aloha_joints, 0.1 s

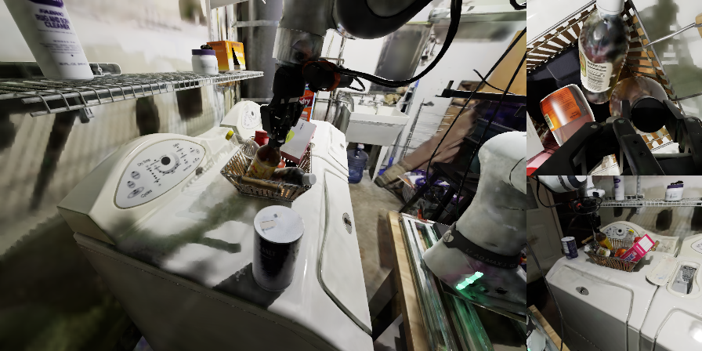R joints 11 -8 3 -122 -4 121 34, 530 119 196, 13 -3 -99, 29 96 1, 31. Camera 380 529 356, 35 -78 -52, -90 -43 5
[0.193, -0.145, 0.048, -2.127, -0.070, 2.112, 0.587, 0.37]

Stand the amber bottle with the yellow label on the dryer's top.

[0.181, -0.015, 0.029, -1.844, 0.008, 1.884, 0.776, 0.00]
